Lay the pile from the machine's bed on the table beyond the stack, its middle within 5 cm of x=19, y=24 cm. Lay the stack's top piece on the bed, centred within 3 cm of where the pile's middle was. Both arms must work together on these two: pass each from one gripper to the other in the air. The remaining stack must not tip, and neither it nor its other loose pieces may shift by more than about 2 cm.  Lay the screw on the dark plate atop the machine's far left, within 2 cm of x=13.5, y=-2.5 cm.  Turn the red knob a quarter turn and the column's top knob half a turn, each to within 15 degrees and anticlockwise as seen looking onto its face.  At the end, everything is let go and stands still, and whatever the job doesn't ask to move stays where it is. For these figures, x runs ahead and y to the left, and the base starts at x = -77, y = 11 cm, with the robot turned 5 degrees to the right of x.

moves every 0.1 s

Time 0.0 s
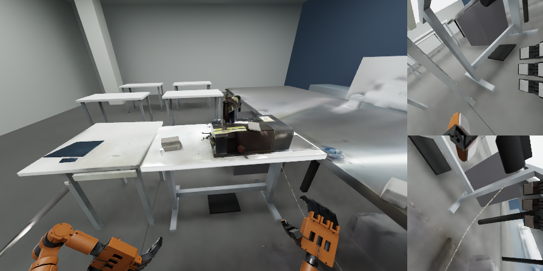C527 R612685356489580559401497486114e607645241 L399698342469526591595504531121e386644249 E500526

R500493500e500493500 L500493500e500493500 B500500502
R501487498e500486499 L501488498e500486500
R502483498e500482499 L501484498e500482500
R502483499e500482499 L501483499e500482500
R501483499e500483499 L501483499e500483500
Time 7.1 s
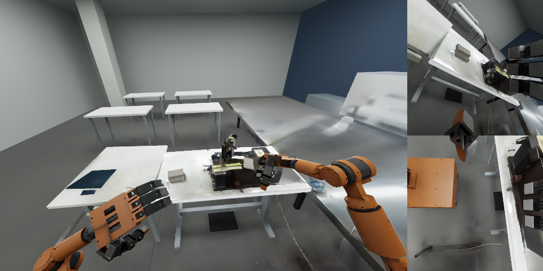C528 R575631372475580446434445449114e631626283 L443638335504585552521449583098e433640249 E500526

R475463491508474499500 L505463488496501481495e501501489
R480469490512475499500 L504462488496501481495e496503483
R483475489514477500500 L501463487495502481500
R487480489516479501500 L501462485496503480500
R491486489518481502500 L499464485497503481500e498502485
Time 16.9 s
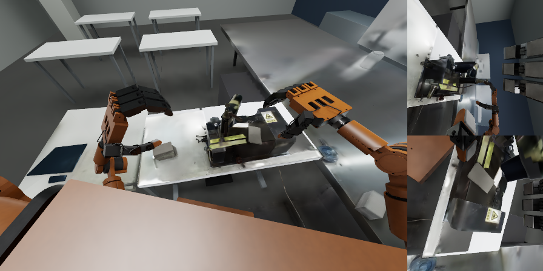C553 R582614346495599490450489414114e638627232 L458597330567571523518454587087e429636248 E511551

R489512503499512499500
R488513502500512499500
R487515503500513499500
R486517503499514500500
R485518503499514500500
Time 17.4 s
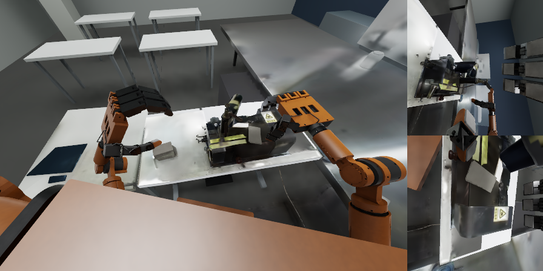C553 R575622347494599490431488429114e612637229 L458597330567571523518454587087e429636248 E511551

R485519504499513500500
R486523505499513500500
R486526505500512500500e436499477
R491524504500508499494
R492520502499503500494
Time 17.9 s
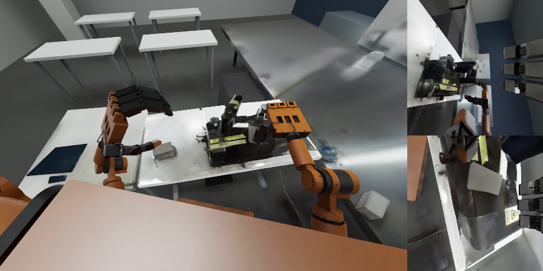C553 R568632350490599491419487443107e585638220 L458597330567571523518454587087e429636248 E511551

R498510501
hold
hold
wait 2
R499511497
R498522495
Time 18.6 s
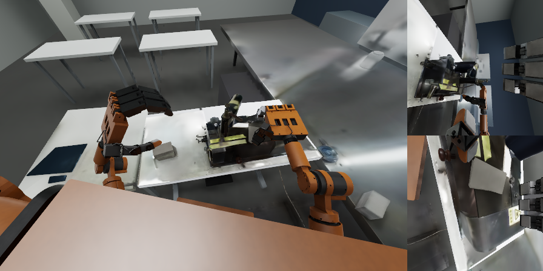C553 R568637350491599491418488444108e584638218 L458597330567571523518454587087e429636248 E511551

R499523496
R500520499
R500513500
R500508500
R500505500500501500492
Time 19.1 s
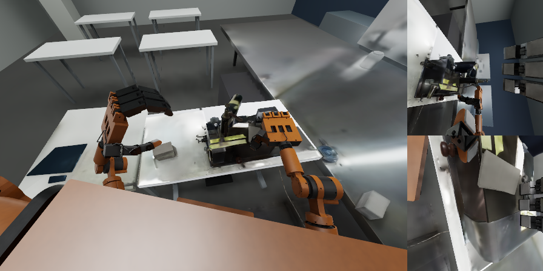C553 R568645349491599491418488444104e583638213 L458597330567571523518454587087e429636248 E511551

R500503500500501500492
R500501500500500500493e505501500
R500501499500500500491e507501500
hold
hold
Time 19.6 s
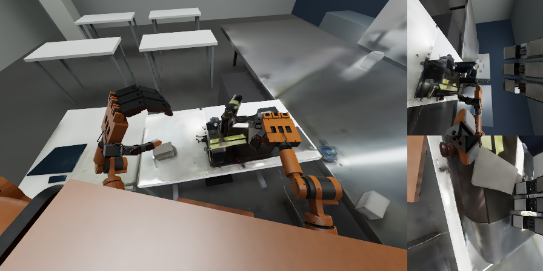C553 R568646349490599491418487444092e584638213 L458597330567571523518454587087e429636248 E511551

hold
hold
R500500500500500500492
R500499500500500500492
hold
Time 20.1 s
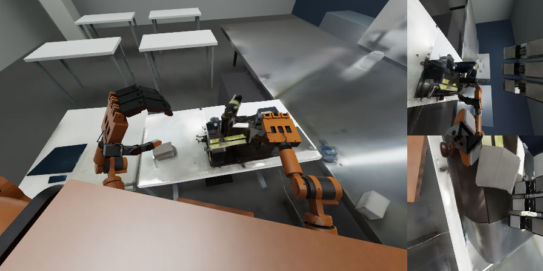C553 R568646349490599491418487444084e584638213 L458597330567571523518454587087e429636248 E511551

hold
hold
hold
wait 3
R500496500
R500493500
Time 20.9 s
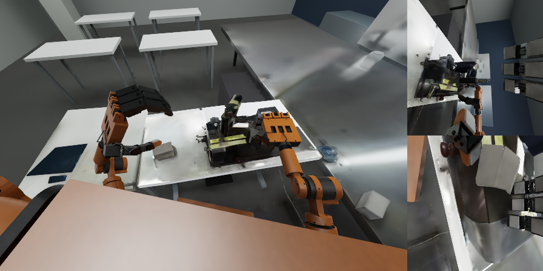C553 R568645349491599491418487444083e584638213 L458597330567571523518454587087e429636248 E511551

R500488500
R500484500
R500479501
R500476501
R499486500
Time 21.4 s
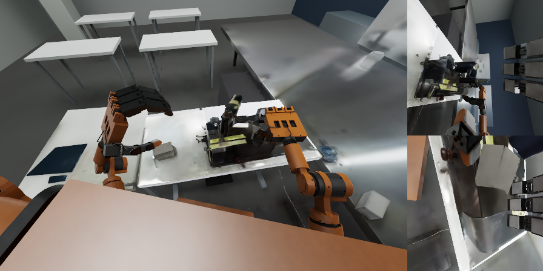C553 R568637349492599490418488444083e585638217 L458597330567571523518454587087e429636248 E511551

R499496500
hold
hold
R496498495502499505500
R491497489503498509500
R482496477505497516500 Le485503492
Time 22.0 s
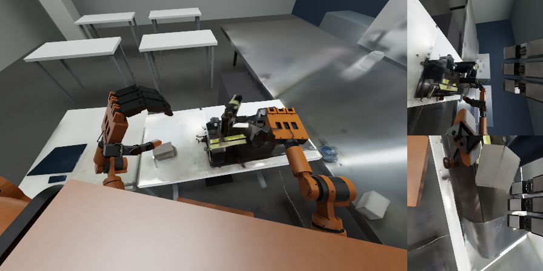C553 R565635345481598494421481442083e585638212 L458597330567571523518454587087e429636248 E511551

R476494469507496522500 Le480504490
R472493466507495523500
R470492466506494523500
R467491467506492523500
R465488468506491523500 Le480503491
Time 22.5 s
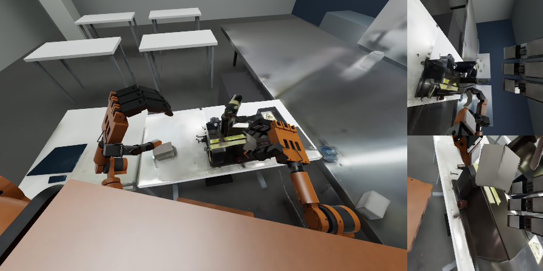C553 R549630328441581501442458430083e590635190 L458598330567571523519455587087e425637246 E511551

R462486469504490523500 Le480503491
R460485471503490523500
R457483473502488523500
R456480475501487522500
R454480478499487521500
